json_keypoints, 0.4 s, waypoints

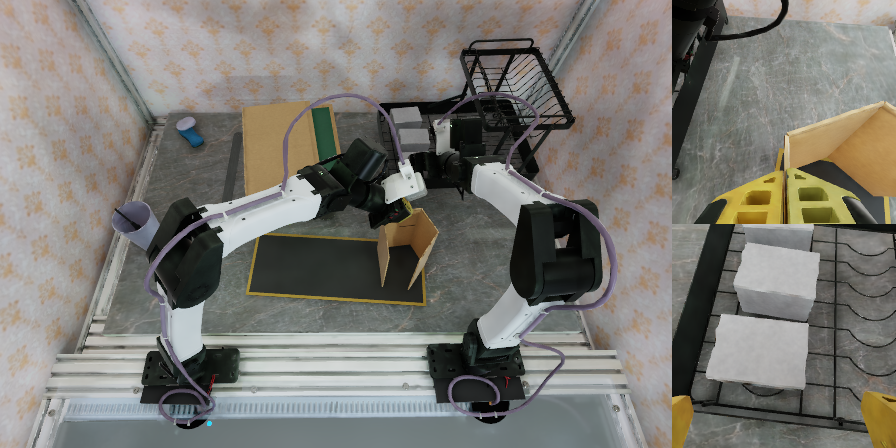R 455 -258 130, 69 11 -72, 17 -99 0, 94. L 278 -163 188, 7 -80 -60, -100 -10 1, 2. Camera -131 -2 854, 49 -1 -87, -2 -100 0
{"right": {"points": [372.3, -271.5, 216.4, 445.5, -201.4, 130.4, 464.4, -314.3, 130.6]}, "left": {"points": [268.7, -66.7, 260.0, 266.5, -163.6, 188.3, 288.8, -161.4, 188.2]}}

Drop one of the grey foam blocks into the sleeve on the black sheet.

{"right": {"points": [372.3, -271.5, 216.3, 445.4, -201.0, 130.3, 464.5, -314.7, 130.5]}, "left": {"points": [269.4, -67.2, 246.2, 266.1, -162.0, 172.0, 286.1, -160.4, 171.7]}}
